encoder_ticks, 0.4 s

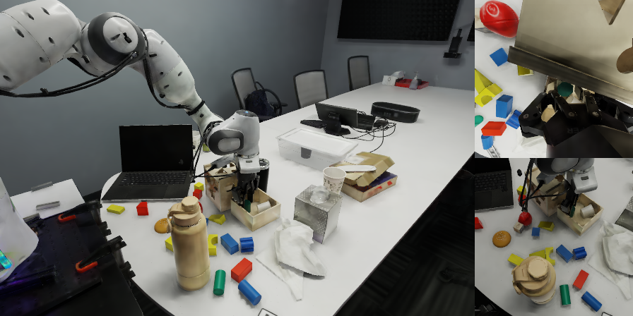R joints 13 65 -20 -86 30 146 56, 667 -51 42, 0 0 -100, 98 20 0, 47. Camera 124 -655 630, 57 69 -44, 76 -64 -1
2196,2785,1825,1067,2393,3708,2685,47

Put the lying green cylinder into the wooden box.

2210,2677,1797,979,2378,3693,2636,42
